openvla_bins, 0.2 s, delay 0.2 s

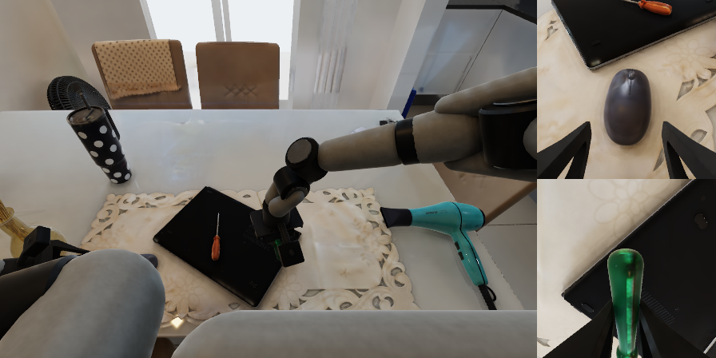R 18 145 630, 1 69 72, -96 22 -20, 18. L -404 191 589, 75 9 66, 48 63 -62, 56. Base. Camera 652, 0 -70 -72

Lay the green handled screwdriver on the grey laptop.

100 130 131 126 137 139 0 128 128 128 128 128 128 156 128 128 128
